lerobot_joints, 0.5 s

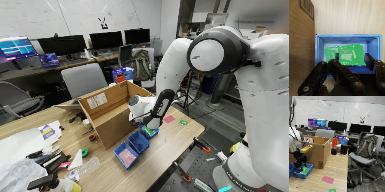R joints 9 30 3 -128 -40 150 -45, 505 78 58, 2 -31 -95, -100 -5 0, 55. Camera 99 395 738, 65 -47 -59, -62 -79 -5
{"j1.pos": 9.3, "j2.pos": 30.3, "j3.pos": 2.7, "j4.pos": -127.5, "j5.pos": -40.4, "j6.pos": 150.0, "j7.pos": -44.8, "grip.pos": 67}

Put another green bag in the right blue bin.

{"j1.pos": 9.2, "j2.pos": 30.2, "j3.pos": 2.8, "j4.pos": -127.8, "j5.pos": -40.2, "j6.pos": 149.9, "j7.pos": -45.1, "grip.pos": 27}
